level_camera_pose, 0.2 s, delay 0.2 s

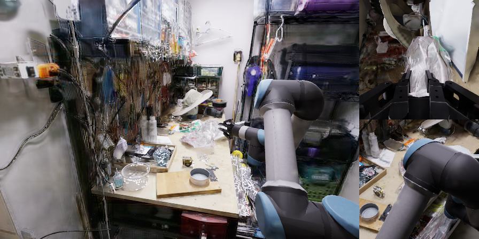R 270 411 1048, -60 11 79, 6 99 -9, 23. Camera 518, 0 33 94, 100 -1 0
R568603512440511579506599491023

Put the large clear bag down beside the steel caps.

R567592508440511579506599491000
